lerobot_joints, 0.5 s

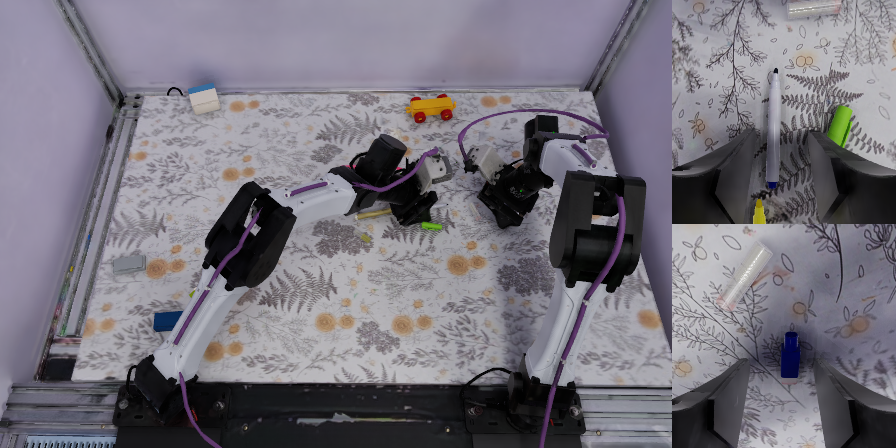R joints -7 118 82 -46 -17 -64, 399 -329 17, 17 28 -94, 86 -51 0, 49. L joints -43 143 107 -5 28 21, 412 -161 19, 18 -80 -57, -97 -22 1, 39. Camera -180 -15 978, 50 4 -87, 2 -100 -3
{"right_j1.pos": -6.8, "right_j2.pos": 118.4, "right_j3.pos": 81.9, "right_j4.pos": -45.8, "right_j5.pos": -17.2, "right_j6.pos": -64.5, "right_grip.pos": 58, "left_j1.pos": -42.6, "left_j2.pos": 142.9, "left_j3.pos": 106.7, "left_j4.pos": -4.7, "left_j5.pos": 28.5, "left_j6.pos": 20.9, "left_grip.pos": 46}

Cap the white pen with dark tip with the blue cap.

{"right_j1.pos": -6.4, "right_j2.pos": 118.8, "right_j3.pos": 83.3, "right_j4.pos": -46.5, "right_j5.pos": -17.5, "right_j6.pos": -65.0, "right_grip.pos": 57, "left_j1.pos": -42.2, "left_j2.pos": 143.3, "left_j3.pos": 107.7, "left_j4.pos": -3.1, "left_j5.pos": 30.4, "left_j6.pos": 21.5, "left_grip.pos": 45}
